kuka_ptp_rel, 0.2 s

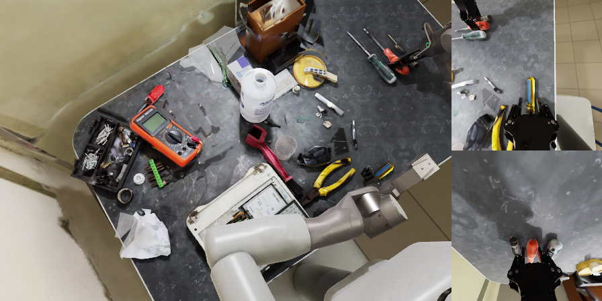R joints 94 71 -125 -72 -87 -45 -6, 450 -511 15, 29 1 -96, -3 100 0, 33. L joints -62 -5 106 -100 -84 47 40, 208 -235 24, 18 -53 -83, -98 -10 -15, 39. Camera 261 194 985, 23 -13 -97, -53 -85 -1

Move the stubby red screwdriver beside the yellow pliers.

R: PTP_REL {A1 -0.05, A2 -0.09, A3 0.04, A4 0.06, A5 0.04, A6 -0.12, A7 -0.03}
R: GRIP(40.6)
L: PTP_REL {A1 0.82, A2 0.25, A3 -0.63, A4 -0.10, A5 0.78, A6 0.95, A7 0.03}
L: GRIP(39.6)
